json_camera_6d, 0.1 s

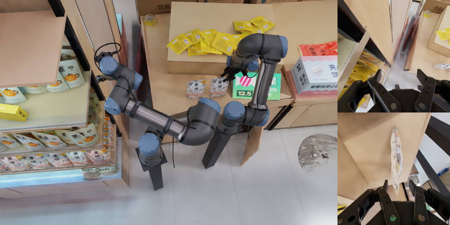R 430 -269 1975, -65 52 55, 11 78 -61, 55. L -316 -193 1363, -19 3 98, 91 -38 19, 87. Camera 2463, 0 -46 -89
{"right": {"position": [0.430, -0.269, 1.975], "rotation": [0.750, 0.341, 0.567, 0.106, 0.784, -0.611], "gripper": 0.055}, "left": {"position": [-0.316, -0.193, 1.363], "rotation": [-0.376, -0.925, -0.047, 0.906, -0.378, 0.190], "gripper": 0.087}}

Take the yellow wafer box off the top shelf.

{"right": {"position": [0.438, -0.278, 1.962], "rotation": [0.750, 0.340, 0.567, 0.105, 0.786, -0.610], "gripper": 0.056}, "left": {"position": [-0.316, -0.193, 1.363], "rotation": [-0.376, -0.925, -0.047, 0.906, -0.378, 0.190], "gripper": 0.088}}
